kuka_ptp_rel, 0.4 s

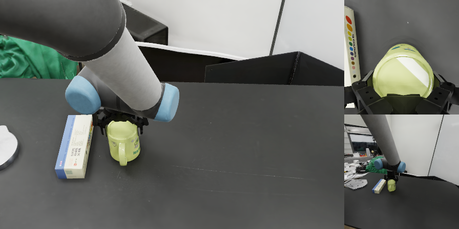R joints -197 -50 107 -147 -90 -20, 599 -38 80, 0 0 -100, 7 -100 0, 85. Camera -76 -201 821, 71 3 -70, 4 -100 0

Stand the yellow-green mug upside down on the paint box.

PTP_REL {A1 0.01, A2 -0.24, A3 0.06, A4 0.15, A5 0.02, A6 0.01}
GRIP(59.6)
